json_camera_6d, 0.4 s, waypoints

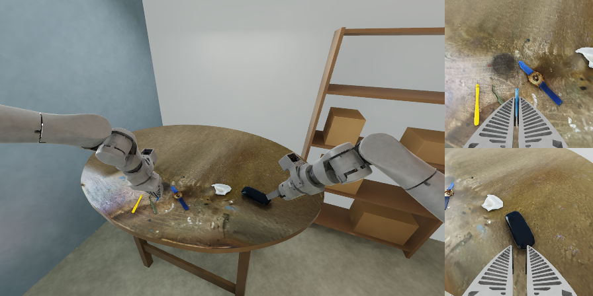R 197 187 707, -28 46 84, 88 -23 42, 25. L -263 192 736, 2 59 81, 100 6 -8, 5. Base. Camera 609, 1 -87 -50
{"right": {"position": [0.197, 0.187, 0.707], "rotation": [-0.385, -0.859, 0.338, 0.879, -0.230, 0.418], "gripper": 0.025}, "left": {"position": [-0.263, 0.192, 0.736], "rotation": [0.095, -0.805, 0.586, 0.995, 0.062, -0.076], "gripper": 0.005}, "base": [0.000, 0.000, 0.000]}

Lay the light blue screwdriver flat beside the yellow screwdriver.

{"right": {"position": [0.197, 0.187, 0.707], "rotation": [-0.384, -0.859, 0.338, 0.879, -0.229, 0.418], "gripper": 0.025}, "left": {"position": [-0.404, 0.176, 0.758], "rotation": [0.018, -0.811, 0.585, 1.000, 0.021, -0.002], "gripper": 0.000}, "base": [0.000, 0.000, 0.000]}
